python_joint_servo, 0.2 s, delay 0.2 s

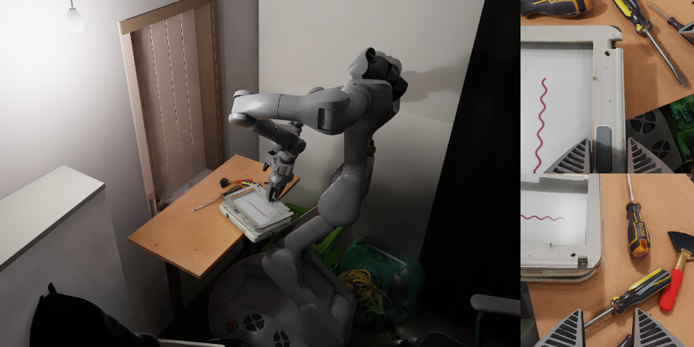R joints -105 -62 -7 -123 19 -41 33, 399 -217 93, 35 40 -84, 84 -53 9, 45. L joints -5 6 137 -116 -139 -10 52, 325 -70 73, 27 -15 -95, -53 -85 -2, 31. Camera -235 1462 1308, 31 -77 -56, -93 -37 0
right.servo_j([-1.838, -1.085, -0.124, -2.153, 0.328, -0.722, 0.573])
right.gripper.move(0.045)
left.servo_j([-0.082, 0.100, 2.392, -2.031, -2.421, -0.181, 0.907])
left.gripper.move(0.031)

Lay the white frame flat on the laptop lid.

right.gripper.move(0.046)
left.servo_j([-0.115, 0.032, 2.447, -2.013, -2.474, -0.235, 0.845])
left.gripper.move(0.000)
